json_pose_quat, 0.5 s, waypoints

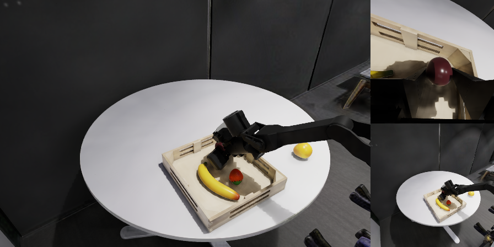R 681 74 33, 74 -14 -66, 6 -96 27, 49. Camera 215 545 600, 68 -46 -57, -58 -81 -4
{"arm": {"position": [0.681, 0.074, 0.033], "rotation": [0.113, 0.906, 0.085, 0.399], "gripper": 0.049}}

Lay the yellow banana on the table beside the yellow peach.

{"arm": {"position": [0.682, 0.074, 0.034], "rotation": [0.113, 0.905, 0.085, 0.400], "gripper": 0.063}}
